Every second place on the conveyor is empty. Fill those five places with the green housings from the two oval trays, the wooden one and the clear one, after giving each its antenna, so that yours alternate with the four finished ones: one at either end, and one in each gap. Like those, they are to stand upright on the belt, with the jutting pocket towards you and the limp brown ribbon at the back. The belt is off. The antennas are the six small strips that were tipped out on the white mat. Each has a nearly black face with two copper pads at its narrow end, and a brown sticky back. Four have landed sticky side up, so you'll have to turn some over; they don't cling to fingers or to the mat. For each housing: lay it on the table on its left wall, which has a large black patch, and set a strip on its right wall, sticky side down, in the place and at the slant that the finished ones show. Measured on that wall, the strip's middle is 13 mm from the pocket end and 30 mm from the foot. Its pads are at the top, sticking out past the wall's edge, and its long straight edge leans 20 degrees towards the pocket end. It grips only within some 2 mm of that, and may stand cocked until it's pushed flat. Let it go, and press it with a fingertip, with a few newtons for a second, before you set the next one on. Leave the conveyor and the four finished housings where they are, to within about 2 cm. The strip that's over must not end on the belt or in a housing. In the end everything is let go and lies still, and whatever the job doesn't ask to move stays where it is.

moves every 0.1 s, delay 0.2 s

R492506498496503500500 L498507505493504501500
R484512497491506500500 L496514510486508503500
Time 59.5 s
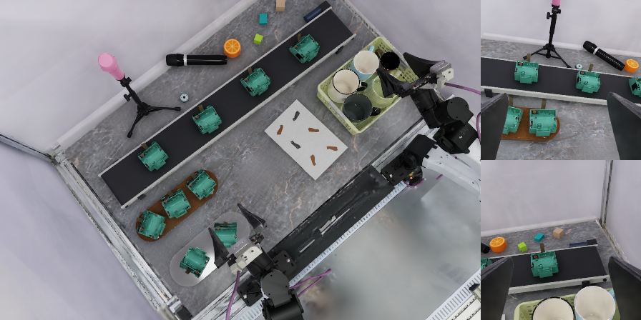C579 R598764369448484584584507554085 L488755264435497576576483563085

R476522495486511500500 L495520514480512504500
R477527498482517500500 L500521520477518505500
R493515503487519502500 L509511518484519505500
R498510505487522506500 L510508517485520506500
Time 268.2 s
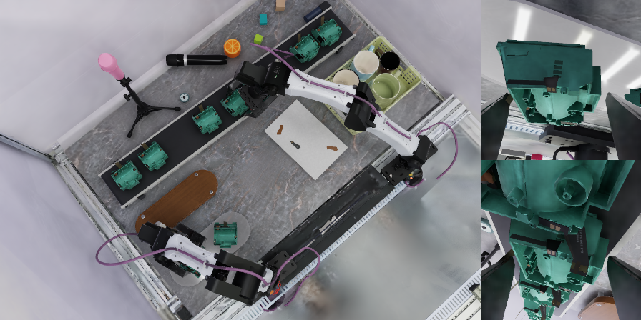C579 R495834361468594515567533433082 L462844235506598484549511586082

hold
L500500500501500500462
L500500500501500500462
L500500500501500500472
L500500500500500500481
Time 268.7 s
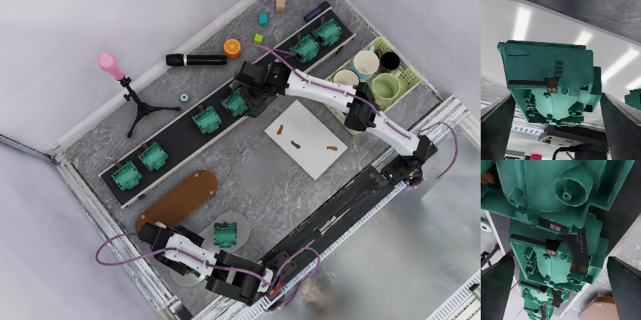C579 R495834361468594515567533433082 L462844235506599484549512586069

L500500500500500500481
L500499500500500500481
L498494501501500502490
L496489502502500505490
R503491499 L496481502502500505490
R506481498 L496474502502500505490
R510467496 L498463504504501506490
R513453495502499500500 L499454505506502507490
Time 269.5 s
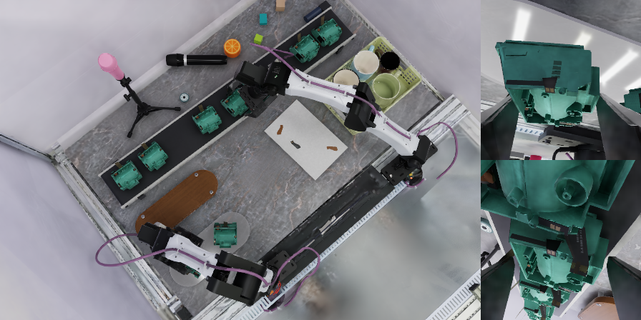C579 R495834361469594515567533433082 L462843235504599484549512587065

R515449497509496500500 L506450514511505511490
R519452499515493498500 L513451523516507513490
R518466498514493497500 L514464522514507510490
R520466499517491496500 L521473529515509509490
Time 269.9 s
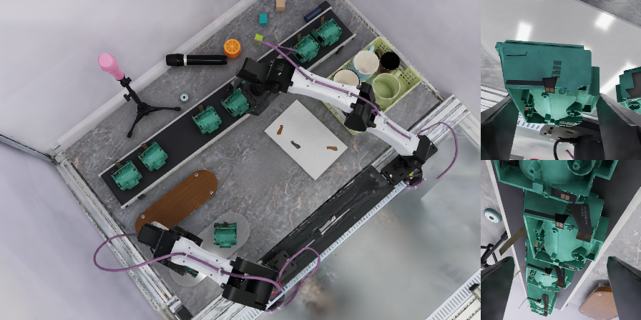C579 R497827362469594517567534434082 L461833236495599489548512587065

R520466502520490497500 L526482534515510508490
R518470503518491498500 L523488529512509506490
R516466507520490499500 L520484535516508510490
R513462510523489501500 L516483540518507513490
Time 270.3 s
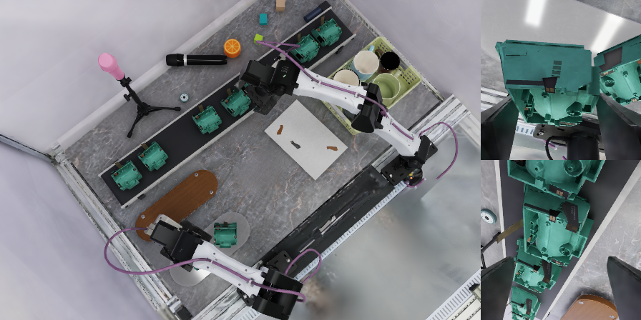C579 R503824361474593526575536444082 L467825242485599502554507584065

R511467509520491502500 L514488535516505511490
R514468509521490501500 L516486540518506513490
R513466512523490502500 L515486543520506514490
R510469511520491502500 L511489537517505512490
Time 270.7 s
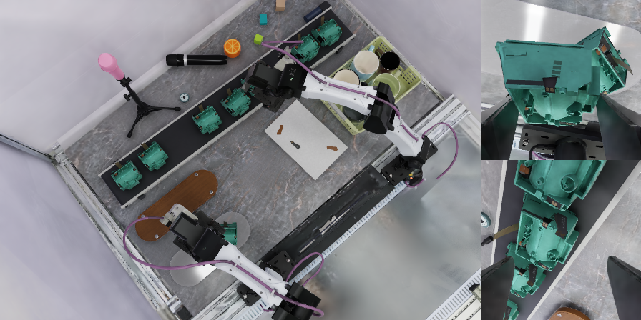C579 R508821363475589537581540457082 L473822250476596514560503580065

R512468512522491502500 L513487541519506514490
R512466513524490502500 L511486544521505515490
R511471510520491502500 L509489538518504513490
R512468512522491502500 L511486542519504515490
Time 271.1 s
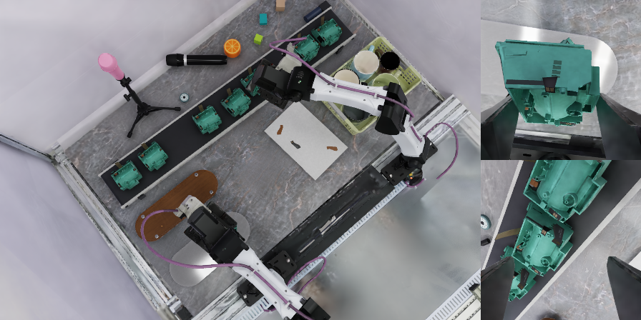C579 R513818366474584548585544471082 L479820259468590528565499576065

R511466514524490502500 L509484545521503517490
R511471512521492502500 L506486539518502515490
R512470513522491501500 L509485542521503515490
R512467515524490502500 L507482545523502516490
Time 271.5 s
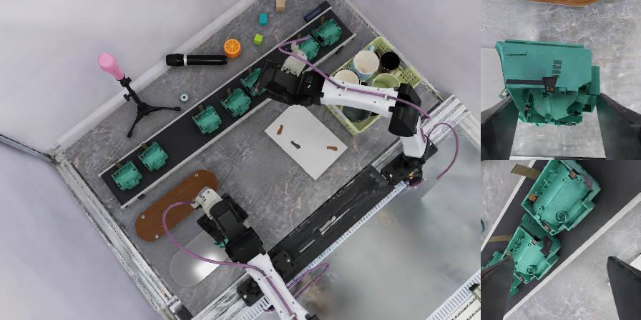C579 R518817369472576558589544486082 L486821268462582542572498570065

R511472512520492502500 L505484540521501515490
R513470514522491502500 L511483545523503515490
R512467517524491503500 L509480548525502517490
R512471515521493503500 L506479542523501515490
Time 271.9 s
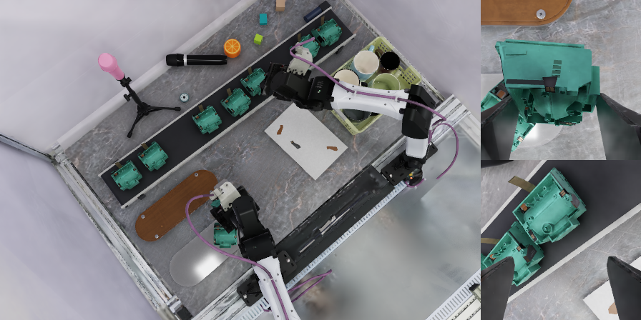C579 R523815371468568566591542501082 L491822277457573554577498564065

R514470517522493502500 L511479545525503515490
R513467520524492503500 L510477548527502515490
R513471517521494503500 L508479542524501513490
R515470518522493502500 L514480545525503513490
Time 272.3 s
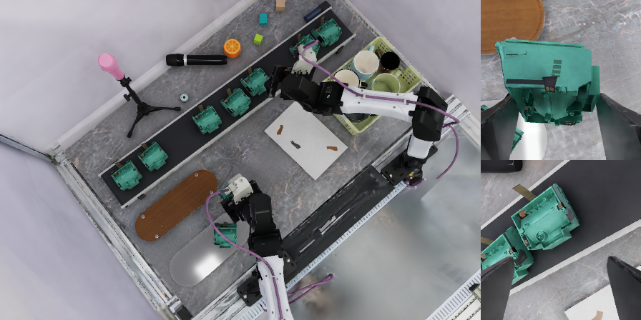C579 R526813373462558572591538517082 L496823285452559565581500559065

R514466520524493503500 L513476548528503514490
R513470517521494503500 L510474542526502513490
R515470517522494503500 L516477544526504514490
R514468517522493504500 L516472546529504514490
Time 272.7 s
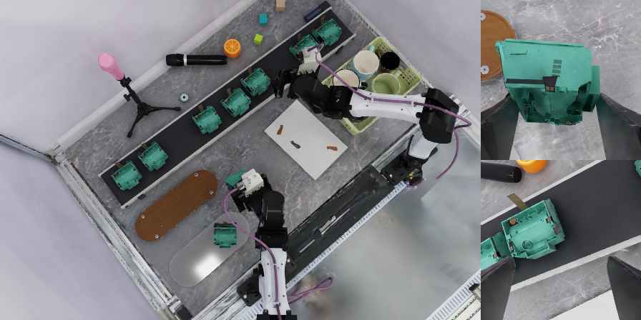C579 R531812376457548577590531531082 L501827295451546574584502554065

R514470515520493504500 L516472544528504513490
R513470515520493504500 L520476544524503509490
R509468513520491505500 L520472545523501505490
R509471510520490504500 L524474549521500502490
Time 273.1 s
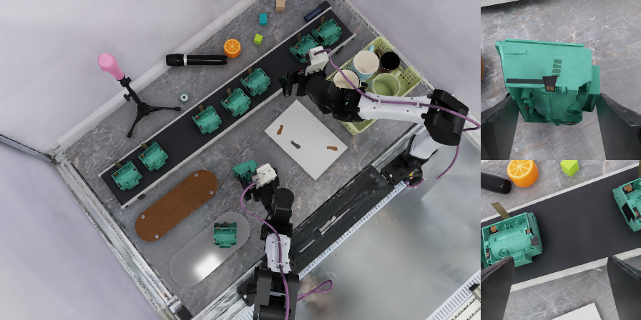C579 R537811380454537581589522540082 L505832304451533581587508549065

R506473507516491504500 L519472542518499501490
R506471507517491505500 L517478538517499500490
R506470506517490505500 L514485531516499499490
R509472506518490505500 L515494529513499499490
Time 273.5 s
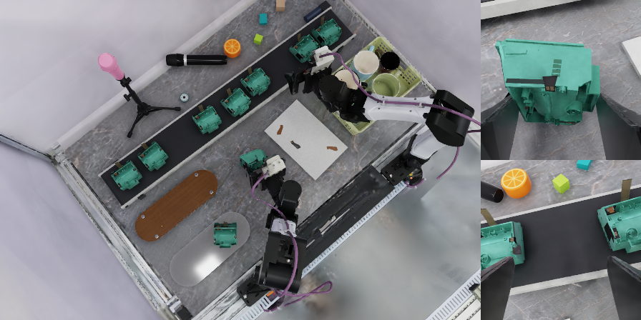C579 R541810383450528582586514548082 L511834314452526584587508548065

R508473505516491505500 L514495525511500500490
R506471505517491505500 L512489521512500499490
R506471504517491505500 L509485518513500498490
R506472503517491505500 L508487514512500499490
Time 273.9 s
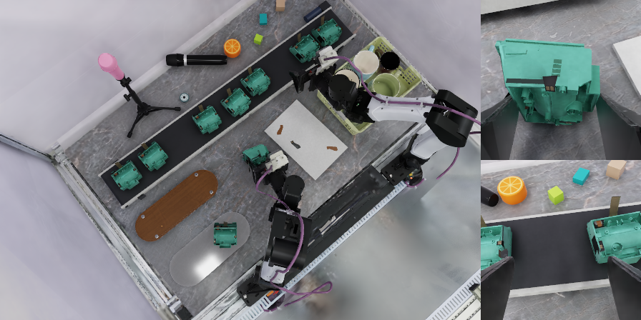C579 R544810386445520581583506555082 L513840318451524584587508549065

R506472503515491505500 L507490513511500499490
R504472501514492506500 L507491512509500499490
R502472499511493506500 L508494510507501499490
R500474497509495507500 L508496509506502500490
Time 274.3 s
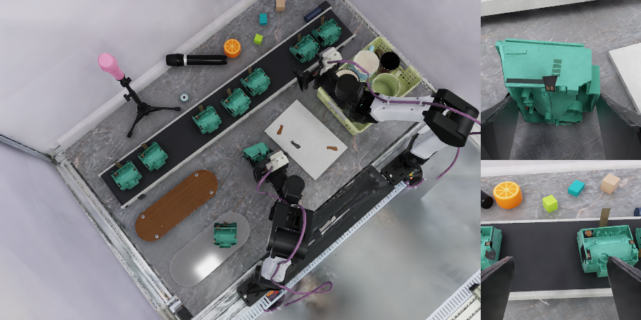C579 R546809388441514580580499560083 L513840320450520584586505550065

R500475497507496506500 L508499508505502500490
R500477497506496506500 L508500508504502500490
R501479497505497506500 L508499507502502500490
R501480496505497506500 L508499506
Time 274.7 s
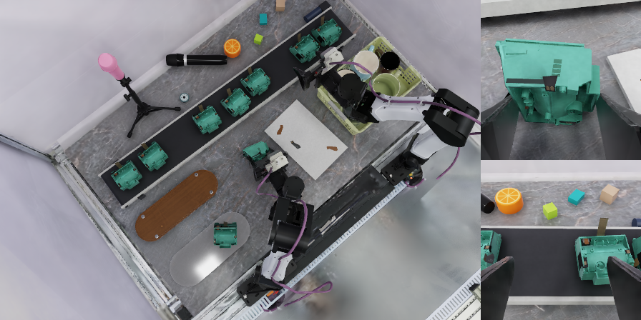C579 R546807389439510578579497562083 L513841321449517584586502551065

R501482497504498506500 L508499505
R500487499503498504500 L508499505
R500494500 L508499505
L508499505
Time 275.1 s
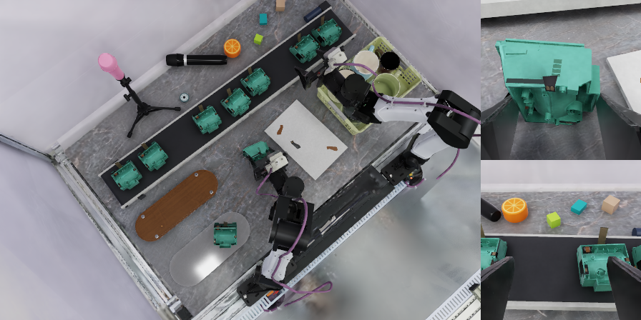C579 R546803388437505577577498563083 L513841321449516584586501552065

R500504500 L507499504
R500504499 L505499503
R500503500 L503499502
R500503500 L502499501
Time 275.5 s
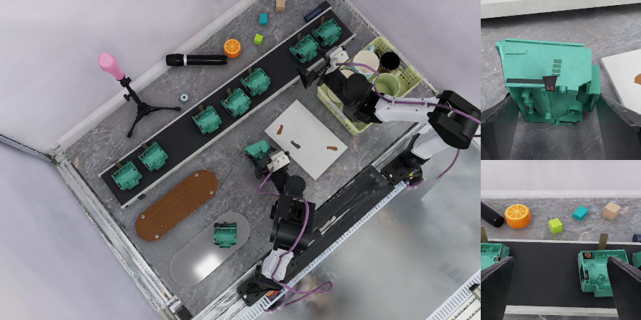C579 R546801388436503577577499564083 L514841322449516585586501551065

R500502500
R500503500
R500502500
R500502501
R500502500
R500502500 L500499501501501500519
R500502500 L500499501501501500519
R500502501 L500499501501500500517
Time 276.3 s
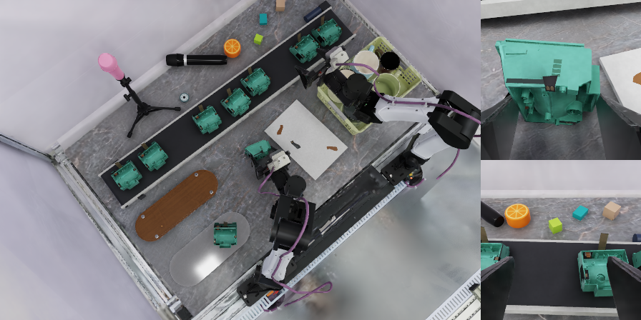C579 R546802388436503577577499564083 L515841322450516585586502551065

R500502501 L498497500
R500502500 L497496500
R500502500 L497496500
L497496500
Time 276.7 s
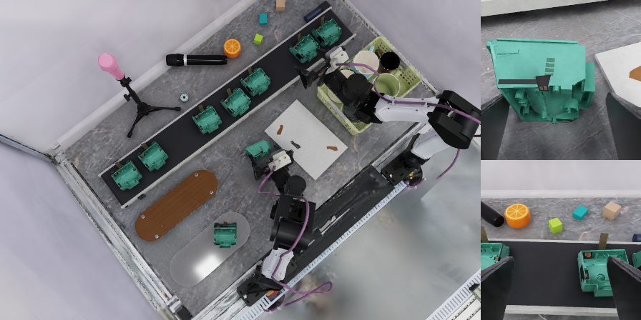C579 R546802388436503577577499564083 L516842323452517586588502548083

L502495491
L507493482
L513491470500500501500
L516488463500501501500
L511482471499507502500
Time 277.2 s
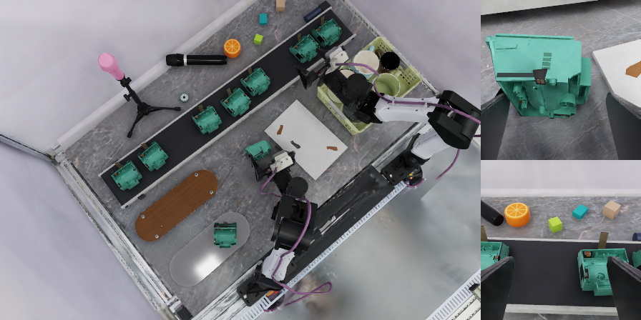C579 R546802388436503577577499564083 L518842320452516586588503548083

L507482481497512504500
L504486489494517507500
L506492493490522509500
L509496496488525511500
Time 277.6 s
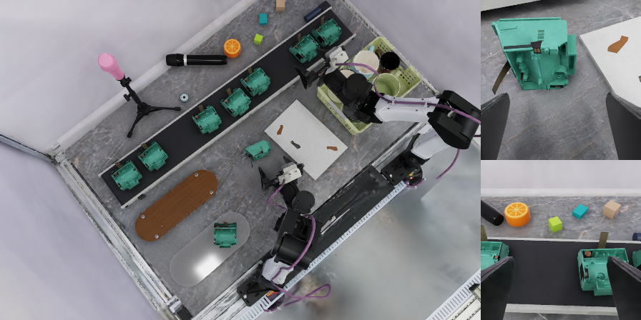C579 R546802388436503577577499564083 L523836313459515590591505540083

L511499497486527512500
L514501498485528512460
L515505497484529512460
L516507498484529512460
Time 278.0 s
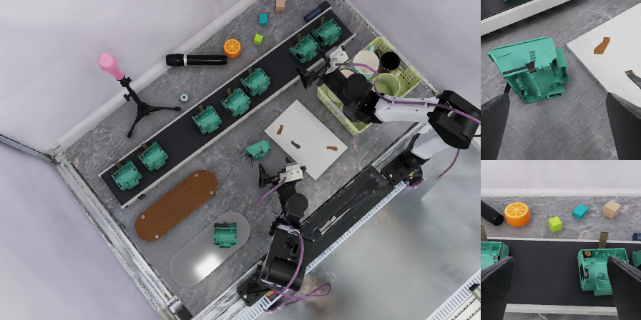C579 R546802388436503577577499564083 L524830313476517596597514522077

L517506500484530512477
L518503503485530511482
L519501503486530511492
L519502502486530510500
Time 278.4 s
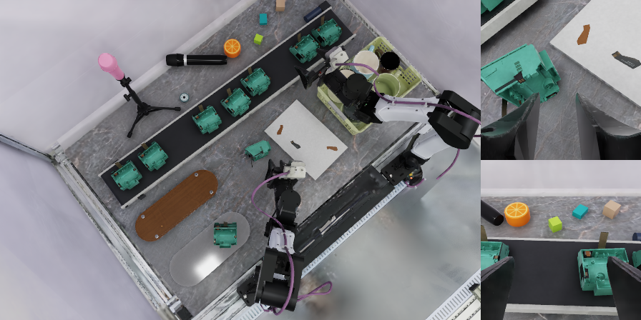C579 R546802388436503577577499564083 L526829314496526596597525497026

L519503500486530510500
L518504500486530510500
L518502500487530510500
L518502500487530509500
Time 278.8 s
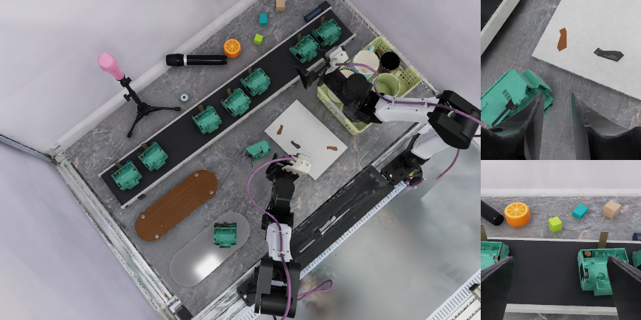C579 R546802388436503577577499564083 L530828317516537592590533471022

L517504499487530509500
L516509498485530509500
L516513496484529509500
L516514495484529509500
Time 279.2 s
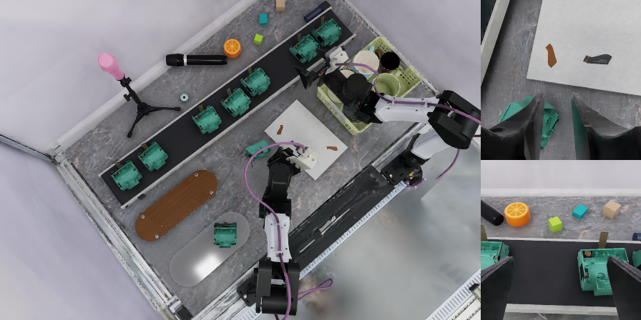C579 R546802388436503577577499564083 L533825321534545582576539447022

L515513494484529508500
L514513493484529508500
L513513492484529508500
L512514490483528507500
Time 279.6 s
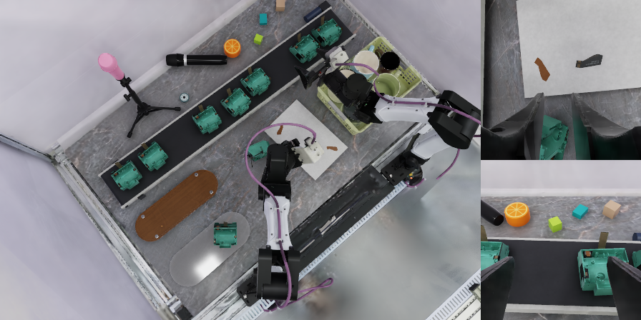C579 R546802388436503577577499564083 L537825326547558567556540427022

L512515488483528507500
L512516487483528507500
L512516485482528506500
L512515483482528506500
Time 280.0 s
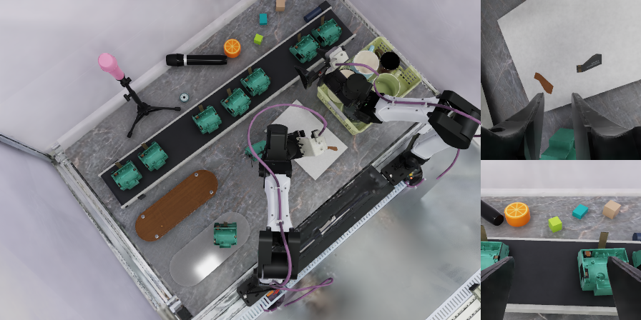C579 R546802388436503577577499564083 L539827330554569549532537413022

L512515482482528506500
L512516479481528506500
L513516477481529506500
L511516475480528506500
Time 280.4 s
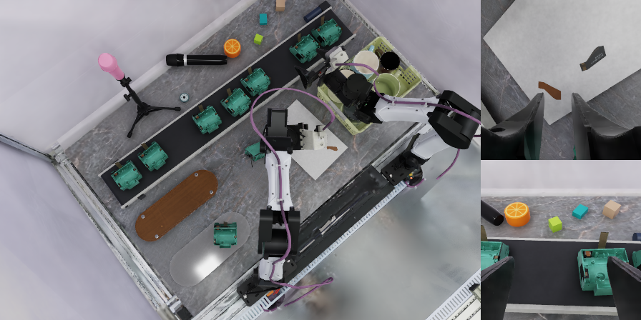C579 R546802388436503577577499564083 L540830334555579527504530405022

L508516474480527507500
L505516472480527508500
L503516470480525508500
L501512468482519506500
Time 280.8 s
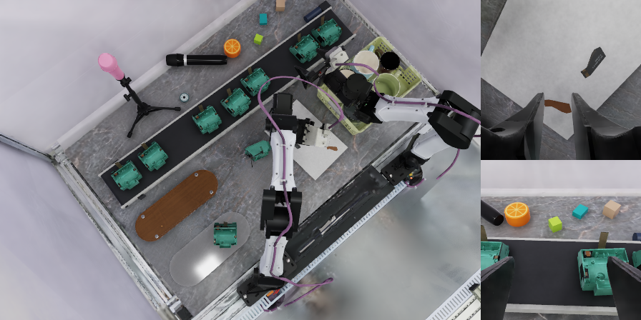C579 R546802388436503577577499564083 L543834337553584509480523405022

L499510466483514505500
L498508467484511504500
L498506472486509503500
L499508475487509503500
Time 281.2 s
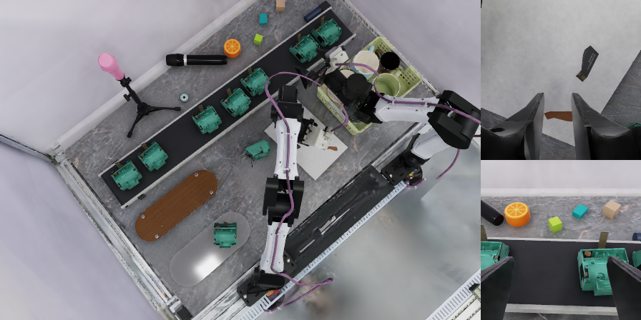C579 R546802388436503577577499564083 L544838336547588493462513409022

L500510475486508503500
L500506475487506502500
L500502476488503501500
L500500475489502500500
